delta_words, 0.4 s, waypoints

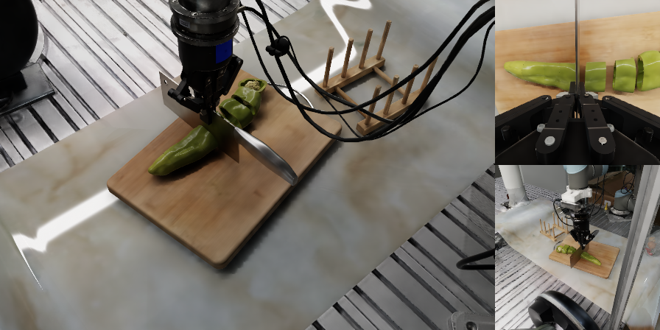R -53 624 564, -3 100 -5, 69 5 72, 3. Camera 712, 1 80 60, 100 -1 0

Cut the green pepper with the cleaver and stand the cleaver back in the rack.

R left 12 up 3 near 14 tipright 1 close 3
